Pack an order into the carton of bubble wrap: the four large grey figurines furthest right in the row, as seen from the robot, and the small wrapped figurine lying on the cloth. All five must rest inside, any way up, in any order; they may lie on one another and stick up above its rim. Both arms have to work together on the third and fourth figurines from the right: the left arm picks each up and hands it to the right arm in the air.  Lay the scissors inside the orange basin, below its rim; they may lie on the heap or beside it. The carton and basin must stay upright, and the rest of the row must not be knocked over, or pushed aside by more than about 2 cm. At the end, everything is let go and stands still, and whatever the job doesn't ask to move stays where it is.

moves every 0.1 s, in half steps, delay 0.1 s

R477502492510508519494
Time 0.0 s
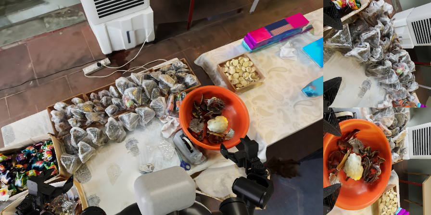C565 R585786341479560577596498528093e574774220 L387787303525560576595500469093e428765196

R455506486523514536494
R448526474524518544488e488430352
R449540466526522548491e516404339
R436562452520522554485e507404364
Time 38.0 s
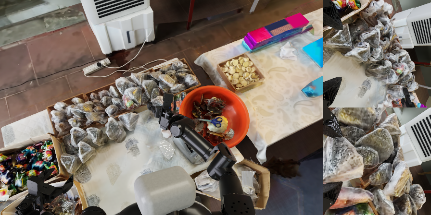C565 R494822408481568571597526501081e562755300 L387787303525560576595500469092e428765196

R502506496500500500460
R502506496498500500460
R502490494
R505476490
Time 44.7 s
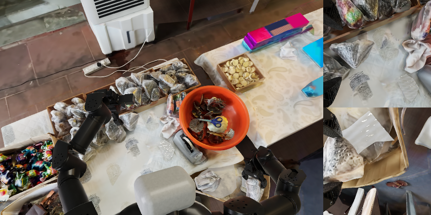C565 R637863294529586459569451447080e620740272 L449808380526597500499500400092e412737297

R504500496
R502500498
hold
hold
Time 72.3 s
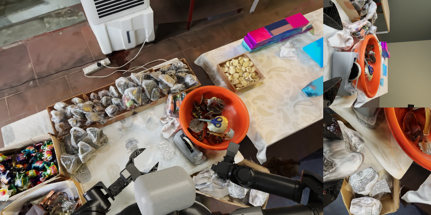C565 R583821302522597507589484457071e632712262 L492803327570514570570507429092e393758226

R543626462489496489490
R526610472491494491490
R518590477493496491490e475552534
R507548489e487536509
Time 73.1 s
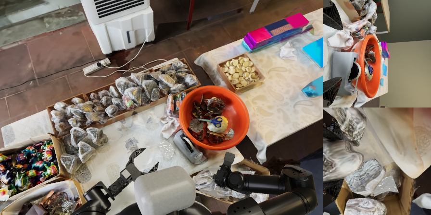C565 R591848296529596502588474461071e627723272 L492803328570514570570507429092e393758226

hold
R502504498
R500508498
R500510500
R500510500
R500510498
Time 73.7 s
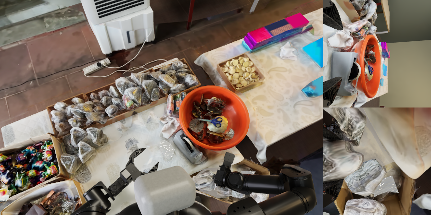C565 R591850296529596502588474461071e626724272 L492803328570514570570507429092e393758226

R500512496
R500512496
R500510496
R500510496
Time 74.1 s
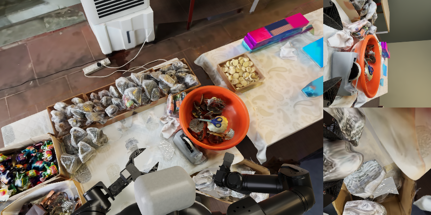C565 R591852296529596502588474461071e626725273 L492803328570514570570507429092e393758226

R500512496
R500512496
R500500500
R500500500
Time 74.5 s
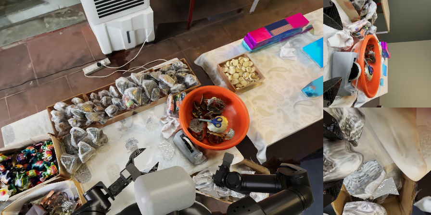C565 R591853297529596502588474461071e625726274 L492803328570514570570507429092e393758226

R500500500
R500498498
R500496498
hold
R500498498500500500522
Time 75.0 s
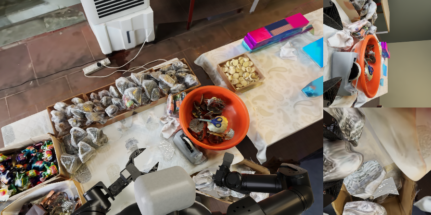C565 R591853297529596502588474461071e625725274 L492803328570514570570507429092e393758226

R500498498500500500522
R500498498500500500519
R502498500500500500509
hold
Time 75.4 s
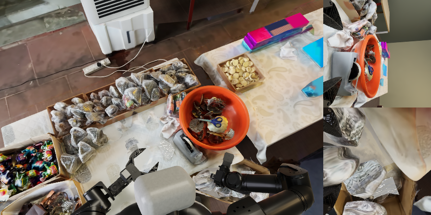C565 R591852297529596502588474461092e625725274 L492803328570514570570507429092e393758226

hold
hold
hold
hold
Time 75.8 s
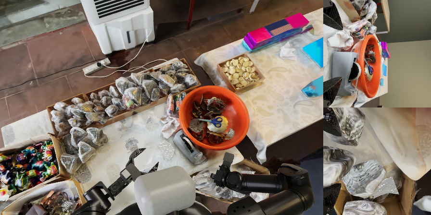C565 R591852297529596502588474461093e625725273 L492803328570514570570507429092e393758226

hold
hold
hold
hold
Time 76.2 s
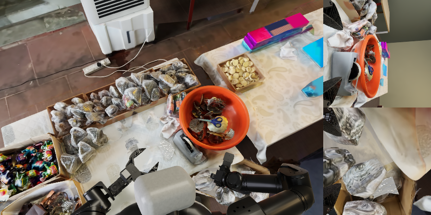C565 R591852297529596502588474461093e625725273 L492803328570514570570507429092e393758226

hold
hold
hold
hold
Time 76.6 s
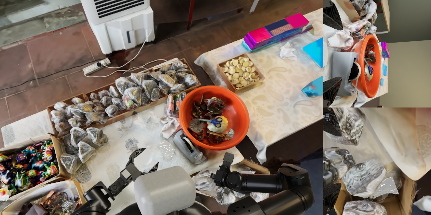C565 R591852297529596502588474461093e626724273 L492803328570514570570507429092e393758226

R496470500
R494440499
R490410505
R489392509
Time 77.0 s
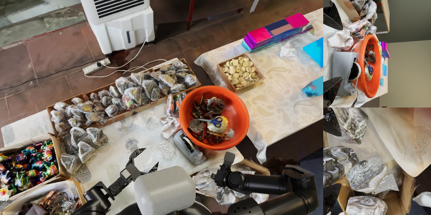C565 R591844295530595501588473462093e628721269 L492803328570514570570507429092e393758226

R487386511
R489386511
R489406509
R491426511
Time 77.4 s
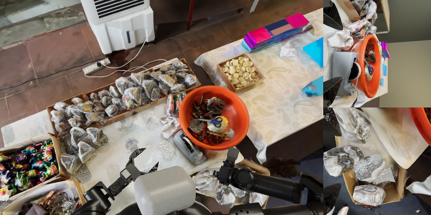C565 R588820295529596501588473461093e633712259 L492803328570514570570507429092e393758226

R495462508
R499488508
hold
hold
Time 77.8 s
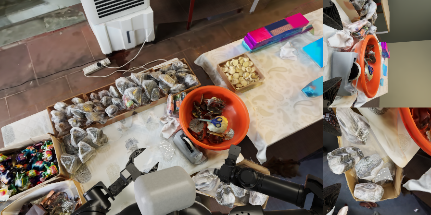C565 R588815296529596502588474461093e634709252 L492803328570514570570507429092e393758226

R512518481503500512500
R523540460506498525500
R542554435505500535500
R546560430506498543500
R552564428506500545500
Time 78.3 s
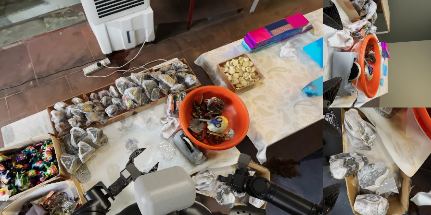C565 R590823289506599508593498464093e635705238 L492803328570514570570507429092e393758226

R550568428504500545500
R539568443503500534500e500490502
R528566458502500524500e507506535
R510540473499498512500
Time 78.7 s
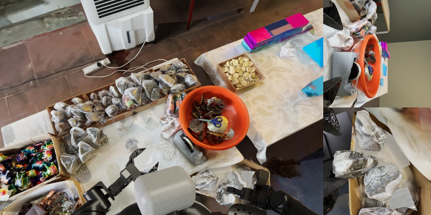C565 R597837278472595515589531467093e633701228 L492803328570514570570507429092e393758226

R509516483
R500504498
hold
R502502496
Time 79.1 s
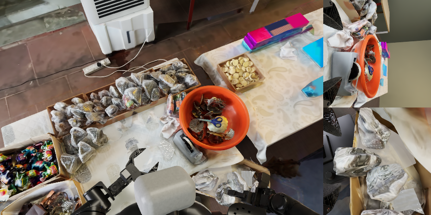C565 R598839276472595514589531466093e634702231 L492803328570514570570507429092e393758226

hold
hold
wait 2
R494526503500502498500
R485552507
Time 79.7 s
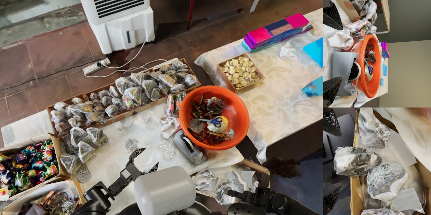C565 R598840276473595514589530466093e634703232 L492803328570514570570507429092e393758226

R478560500498502498500
R482560502
R484552501
R486546499
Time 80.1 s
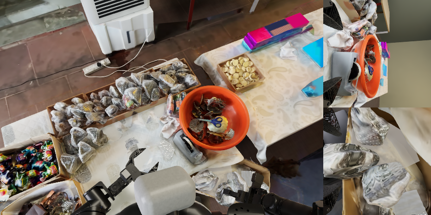C565 R595852278474596515589529464093e635709243 L492803328570514570570507429092e393758226

R490534497
R492526495
R496514498500500500460
R498506498500500500460
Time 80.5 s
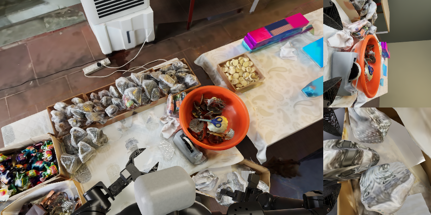C565 R593858279474596514589529465090e634714251 L492803328570514570570507429092e393758226

R498502498500500500460
R500502498500500498460
R500502500500500498460
R500500500498500500460
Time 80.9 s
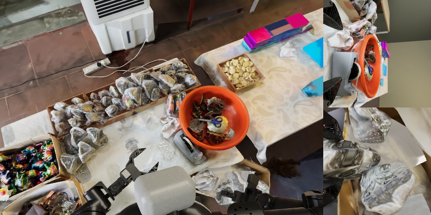C565 R593859278474596515589529465069e634714252 L492803328570514570570507429092e393758226

R501488508498500500460
R500474518
R498466528
R495464534
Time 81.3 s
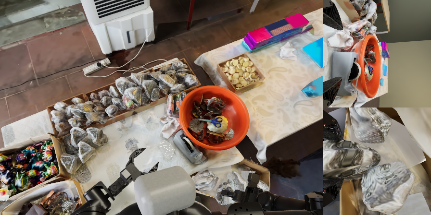C565 R593856279475596512589528464069e634713249 L492803328570514570570507429092e393758226

R497462536
R497464534
R498478526
R496490518
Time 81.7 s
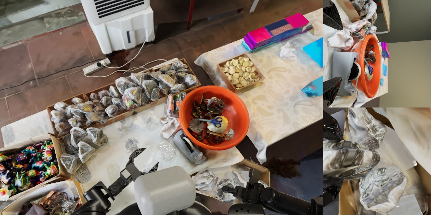C565 R593850283475596513589528464069e635710245 L492803328570514570570507429092e393758226

R498496506
R498496506
R495496508
R495496508
R498498506
hold
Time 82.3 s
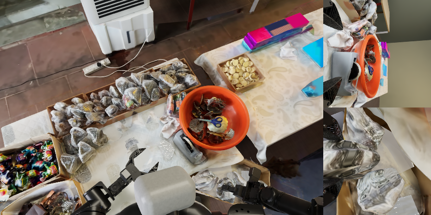C565 R593849284475596514589529464069e635710244 L492803328570514570570507429092e393758226

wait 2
R503500510511496485490
R509500517523492470490
R500502504523492468490
R498508496521492468490
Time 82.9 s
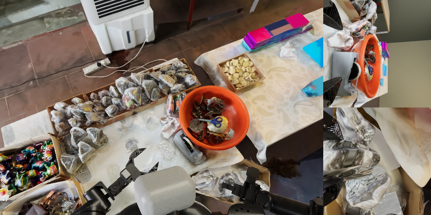C565 R596849290492596528594516471069e634712247 L492803328570514570570507429092e393758226

R496510498521490470490
R498514496521490470490
R502522498521490468490
R504530500519490467490
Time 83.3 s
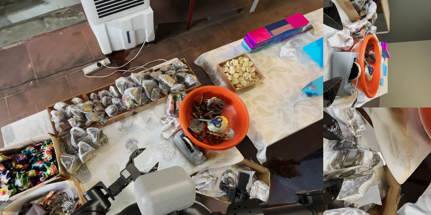C565 R597849294511589544597500476069e632720256 L492803328570514570570507429092e393758226

R504536500521490468490
R506538504523488466490
R500528496510492481490e469560507
R497512494e495516492
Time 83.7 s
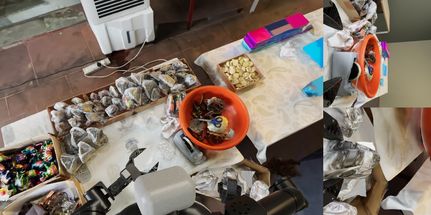C565 R597856296527577558596480482069e623737268 L492803328570514570570507429092e393758226

R504500496
hold
hold
R502504498
R502508500
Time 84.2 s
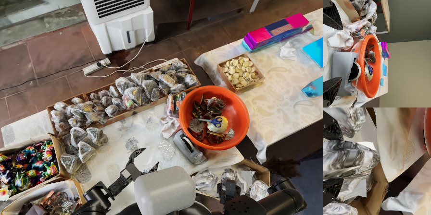C565 R598856295528577558596480481069e622739267 L492803328570514570570507429092e393758226

R500512500
R498510500
R500510498
R500512500
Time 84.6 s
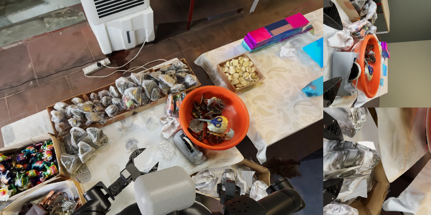C565 R598858295528577558596480481069e621740267 L492803328570514570570507429092e393758226

R500512500
R500510500
R500510498
R500512498
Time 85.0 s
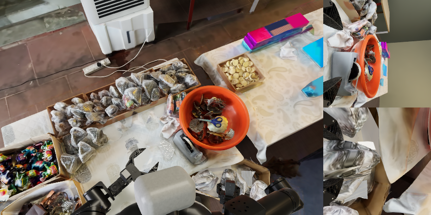C565 R598859296527577558596480481069e620741268 L492803328570514570570507429092e393758226

R500500500
R500500500
hold
hold
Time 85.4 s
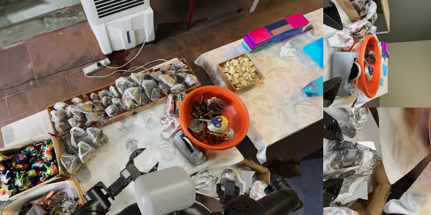C565 R597860296527577558596480481068e620742268 L492803328570514570570507429092e393758226

hold
R500502498500500500525
R500500498500500500525
R500500498500500500522
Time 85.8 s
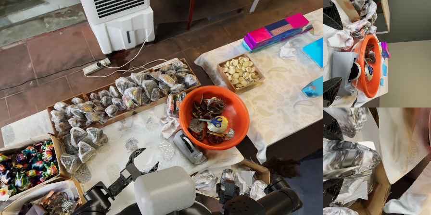C565 R597860296527577558596480481082e620742268 L492803328570514570570507429092e393758226

R500500498500500500510
hold
hold
hold
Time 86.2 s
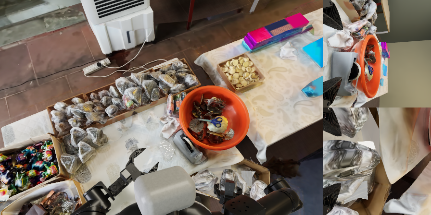C565 R597860296527577558596480481093e620742268 L492803328570514570570507429092e393758226

hold
hold
hold
hold
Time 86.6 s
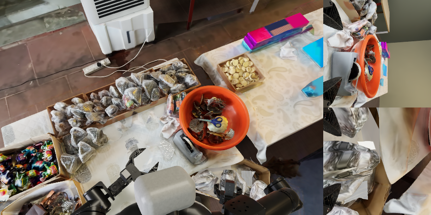C565 R597860296527577558596480481093e621741267 L492803328570514570570507429092e393758226

R499472494
R495442488
R493412487
R491394487
R493388489e550408430
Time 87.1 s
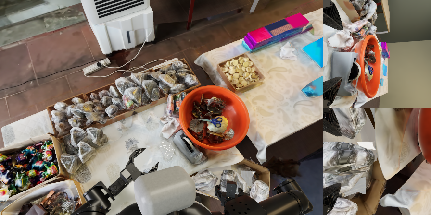C565 R596844292527577558596479482093e627730262 L492803328570514570570507429092e393758226

R493388491e544406411
R492406495
R492426495
R494460499
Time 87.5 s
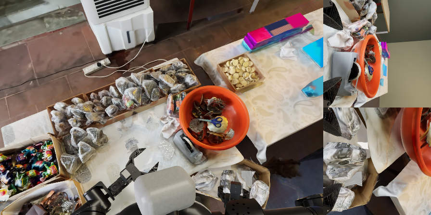C565 R595825289528577557596479482093e634716249 L492803328570514570570507429092e393758226

R498486506
R499498508
R499498506
R500498504
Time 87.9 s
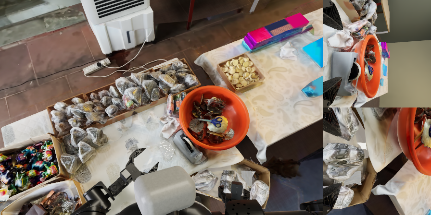C565 R595824289528577558596480481093e634713246 L492803328570514570570507429092e393758226

R500498504
R500498504
hold
hold
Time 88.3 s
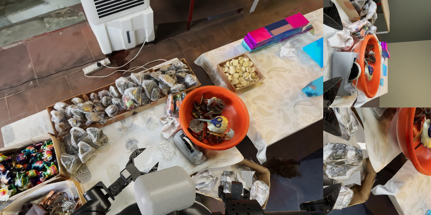C565 R595823289528577558596480481093e634713246 L492803328570514570570507429092e393758226

hold
hold
hold
hold
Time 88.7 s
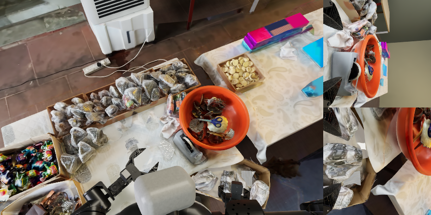C565 R595823289527577558596480481093e634713246 L492803328570514570570507429092e393758226

hold
hold
hold
hold
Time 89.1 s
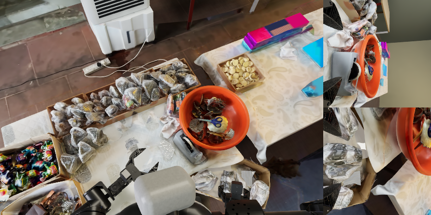C565 R595823289527577558596480481093e634713246 L492803328570514570570507429092e393758226

hold
hold
hold
hold
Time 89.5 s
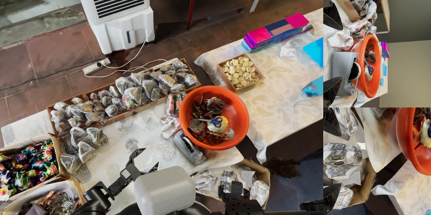C565 R595823289527577558596480481093e634713246 L492803328570514570570507429092e393758226

done
